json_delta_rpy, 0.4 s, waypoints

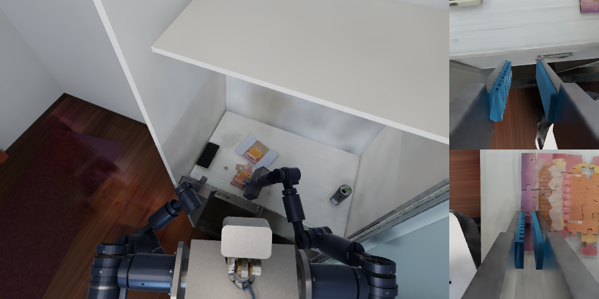R 469 -26 24, 17 43 -88, 92 -40 -1, 7. L 446 170 68, 42 -22 -88, -44 -90 1, 22. Camera -83 37 1326, 51 3 -86, 5 -100 -1

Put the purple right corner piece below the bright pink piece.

{"right": {"position": {"x": 0.3, "y": -1.3, "z": -1.2}, "rotation": {"roll": -0.5, "pitch": 0.4, "yaw": 0.0}, "grip": 0.00}, "left": {"position": {"x": -0.1, "y": 0.3, "z": -0.3}, "rotation": {"roll": 0.1, "pitch": 0.1, "yaw": 0.0}, "grip": 0.23}}
